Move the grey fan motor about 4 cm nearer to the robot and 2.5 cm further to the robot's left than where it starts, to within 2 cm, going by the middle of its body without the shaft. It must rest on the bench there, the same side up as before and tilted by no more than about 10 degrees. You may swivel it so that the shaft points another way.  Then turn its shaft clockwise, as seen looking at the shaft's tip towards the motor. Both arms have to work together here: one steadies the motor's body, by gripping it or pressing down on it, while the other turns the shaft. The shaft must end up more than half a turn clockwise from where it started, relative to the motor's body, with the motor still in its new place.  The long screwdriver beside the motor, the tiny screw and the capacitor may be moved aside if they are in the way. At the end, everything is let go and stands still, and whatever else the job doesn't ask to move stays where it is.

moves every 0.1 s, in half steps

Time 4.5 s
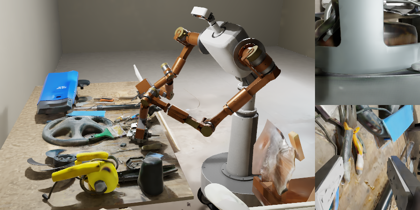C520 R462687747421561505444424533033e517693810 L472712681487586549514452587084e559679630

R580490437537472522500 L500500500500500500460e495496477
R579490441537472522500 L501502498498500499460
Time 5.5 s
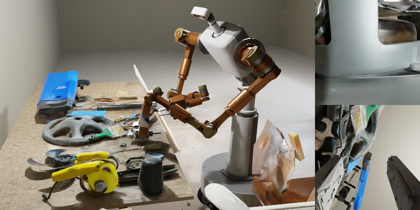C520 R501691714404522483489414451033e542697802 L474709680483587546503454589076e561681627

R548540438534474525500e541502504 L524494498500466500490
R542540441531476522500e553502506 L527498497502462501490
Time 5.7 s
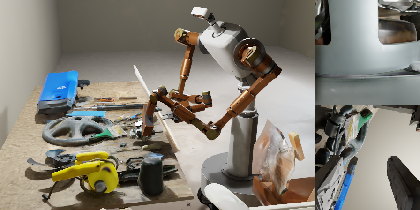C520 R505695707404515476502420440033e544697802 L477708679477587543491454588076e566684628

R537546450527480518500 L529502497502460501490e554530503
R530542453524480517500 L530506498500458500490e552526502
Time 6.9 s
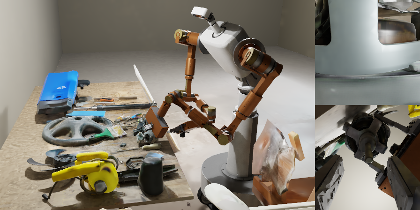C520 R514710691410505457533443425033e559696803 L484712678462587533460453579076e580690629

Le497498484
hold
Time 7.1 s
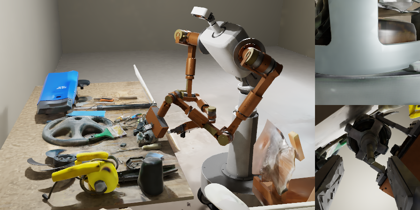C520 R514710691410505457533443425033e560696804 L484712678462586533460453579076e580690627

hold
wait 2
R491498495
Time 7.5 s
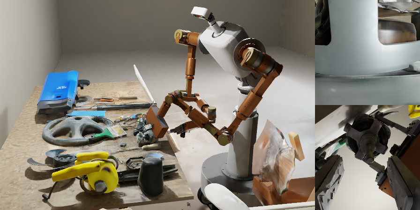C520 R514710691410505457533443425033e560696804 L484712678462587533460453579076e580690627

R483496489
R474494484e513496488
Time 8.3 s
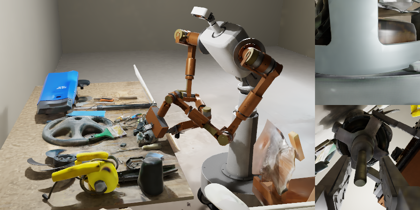C520 R506709686410505457532443425014e560695800 L484712678462587533461453579076e580690627

R496500499500500500480e513498500
R499500497500500500493e515498499
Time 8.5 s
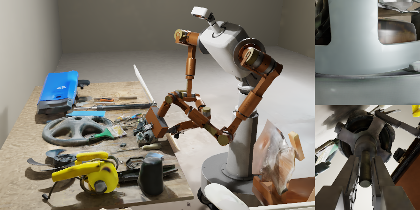C520 R505709686410505457532443425008e560695800 L483712678462586532461453579076e580690627

R501500498500500500493
R501500498484500492493
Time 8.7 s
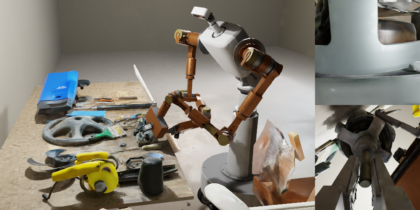C520 R505709686409505458532443424008e561695800 L483712678462586532461453579076e580690627

R501500498467500484493
R498500499436502471493
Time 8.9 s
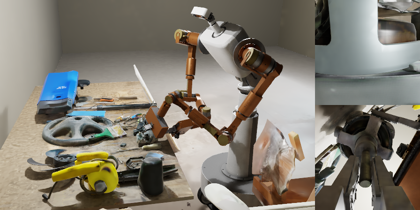C520 R505709686410505458525426438008e560695800 L483712678462586532461453579076e580690627

R500500500407504456493
R501500498402504454493
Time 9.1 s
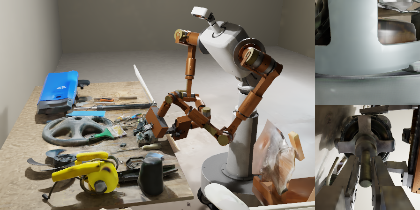C520 R505709686410505458509405470008e559695800 L483712678462586532461453579076e580690627

R501500498402504454493
R501500498401504452493
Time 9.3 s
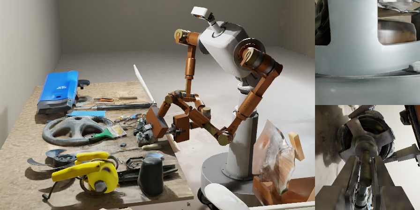C520 R505709686410505458491401508008e558695799 L483712678462586532461453579076e580690627

R499498497401504452493
R501500498402504454493e508500501
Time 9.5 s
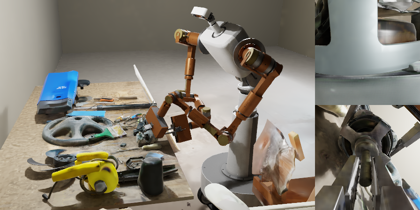C520 R505709686410505457474414545008e558695799 L483712678462586532462453579076e580690627

R501500498402504454493e510498501
R500500500401504452493
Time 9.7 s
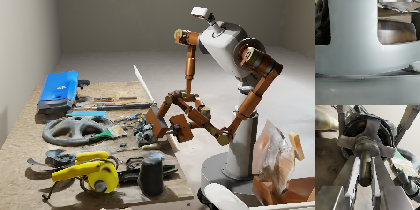C520 R505710686410505457465435567008e558695800 L483712678461586532462453580076e580690627

R500498500401504452493
R500498500402504454493
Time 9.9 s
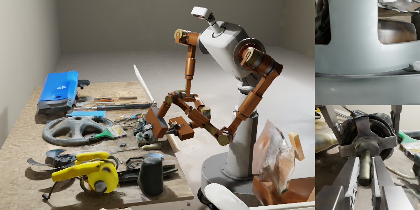C520 R505709686410505457457473586008e558695800 L483712678461586532461453579076e580690627

R500500500402506454493
R501500498400506453493e509498499
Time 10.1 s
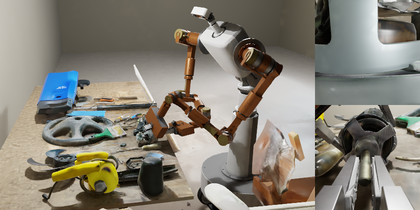C520 R505709686410505457460526588008e557695799 L483712678461586532461453579076e580690627

R499498497400504453493e512498502
R500498500402504452493
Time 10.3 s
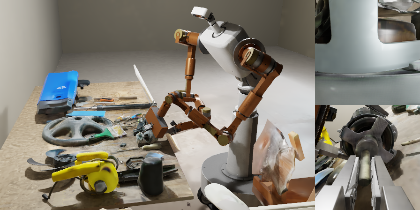C520 R505709686410504457467555576008e558695799 L483712678461586532461453579076e580690627

R499500502402504452493
R500500500429504466493
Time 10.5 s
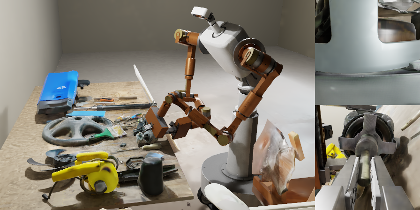C520 R505709686410505457483587546008e558695799 L483712678461586532460453579076e580690627

R500500500458502481493
R500500500480500491493
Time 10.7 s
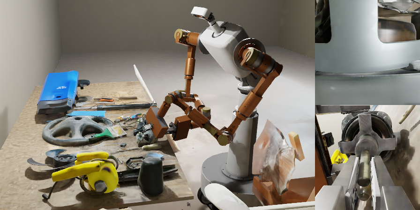C520 R505709686410504457489593534008e557695799 L483712678461586532460453579076e580690627

Re510500501
Re512498502
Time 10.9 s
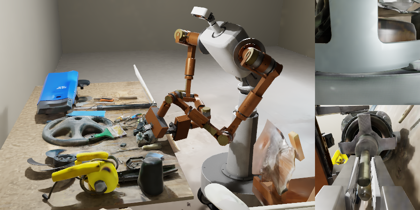C520 R505709686410505457489594533008e558695800 L483712677461586532460453578076e580690627

hold
hold
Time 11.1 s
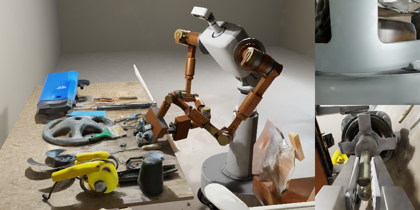C520 R505709686410505457489594533008e558695800 L483712677461586532460453578076e580690627

hold
R500500500500500500525
R500500500500500500525
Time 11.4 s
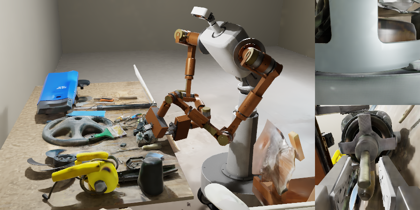C520 R505709686410505457489594533026e558695800 L483712678462586532461453579076e580690627

R504500501500500500512 L500500500500498500514
R509500503 L500500500500498500509
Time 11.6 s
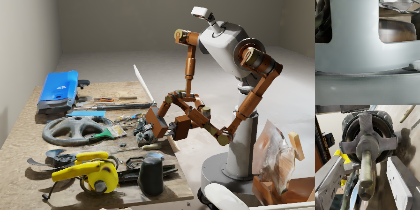C520 R505709686410505457489594533032e559695800 L483712678462586532460453579083e580690627

R518498509 L503494497500500500506e495498483
R525498513 L506486494e494498481
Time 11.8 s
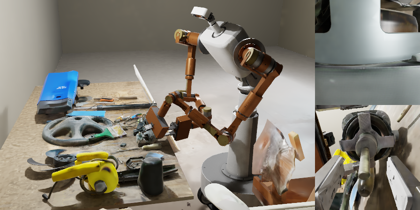C520 R507709687410505457489594533032e560695801 L484712678462587533460453579086e580690626

R533500516 L511472487
R538500518 L516460485
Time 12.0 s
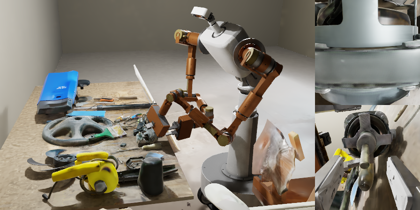C520 R511709689410505457489594533032e562695802 L486708677462587533460453579085e579690624

R538498518 L522448480
R536498517 L525440477
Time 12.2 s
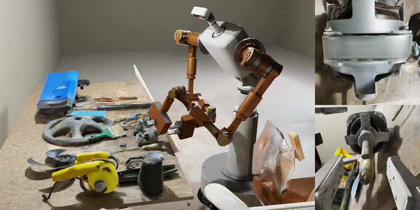C520 R515709691410505457489594533032e564695804 L489702674462587533460453579085e578689624

R528500512 L523444478
R522500510 L519450481
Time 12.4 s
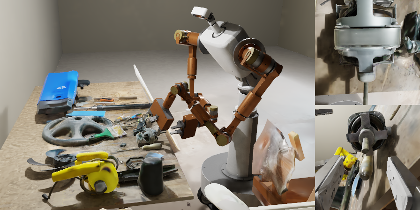C520 R517709692410505457489594533032e566695805 L491697672462587533460453579085e577689623

R514498507 L513464488
R509500503 L507476492
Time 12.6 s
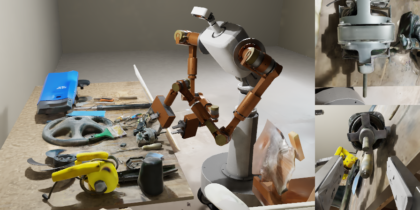C520 R519709692410505457489594533032e566695805 L492693671462587533461453579085e576688623

R504500501 L504490495
hold
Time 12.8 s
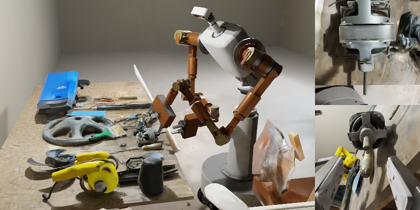C520 R519709692410505457489594533032e567695805 L492693671462587533461453579085e575688623

hold
hold
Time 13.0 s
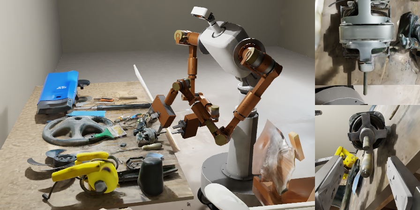C520 R519709692410505457489594533032e567695805 L492693671462587533461453579085e575688623

hold
hold
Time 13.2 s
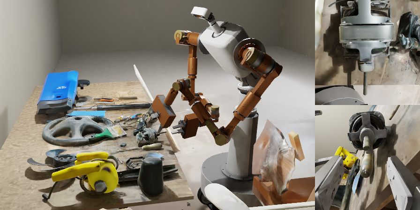C520 R519709692410505457489594533032e567695805 L492693671462587533461453579085e575688623

hold
hold
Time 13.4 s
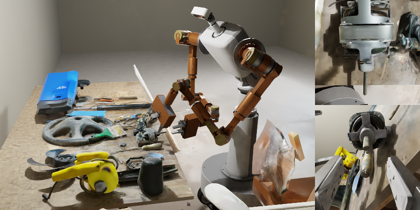C520 R519709692410505457489594533032e567695805 L492693671462587533461453579085e575688623

hold
hold
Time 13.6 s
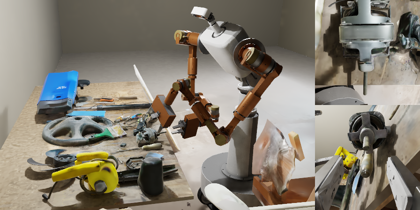C520 R519709692410505457489594533032e567695805 L492693671462587533461453579085e575688623

hold
hold
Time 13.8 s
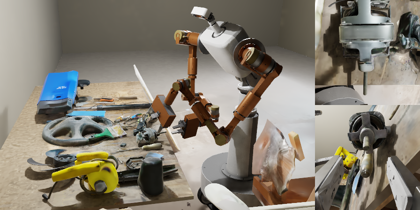C520 R519709692410505457489594533032e567695805 L492693671462587533461453579085e575688623

hold
hold
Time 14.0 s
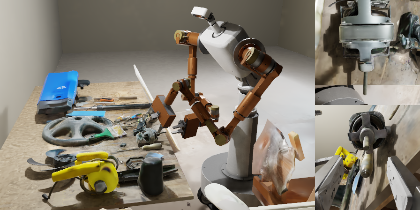C520 R519709692410505457489594533032e567695805 L492693671462587533461453579085e575688623

done
